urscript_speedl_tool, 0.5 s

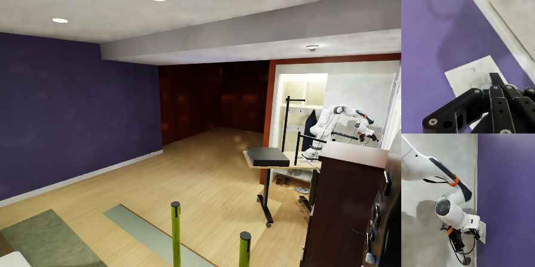R 2224 766 2467, 82 57 -6, 38 -45 81, 0. Camera 1067, 0 26 96, 100 0 0

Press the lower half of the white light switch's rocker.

speedl(in_tool([-0.018, -0.006, 0.017, 0.00, 0.00, 0.00]), a=5)
rq_move(255)
